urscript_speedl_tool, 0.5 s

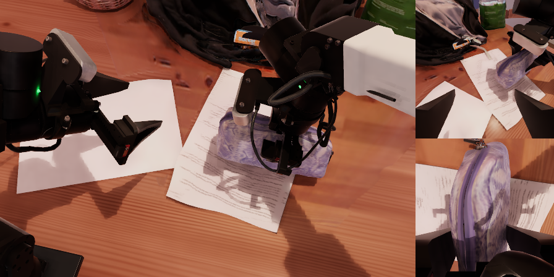R 110 552 305, -16 99 3, -24 0 -97, 51. L -100 446 310, 70 54 48, 60 -7 -80, 88. Camera 625, 0 87 50, 100 0 0

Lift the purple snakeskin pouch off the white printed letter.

speedl(in_tool([0.102, 0.053, -0.067, -0.01, -0.01, -0.08]), a=5) # right
rq_move(119) # right
speedl(in_tool([0.000, 0.000, 0.000, 0.00, 0.00, 0.00]), a=5) # left
rq_move(0) # left
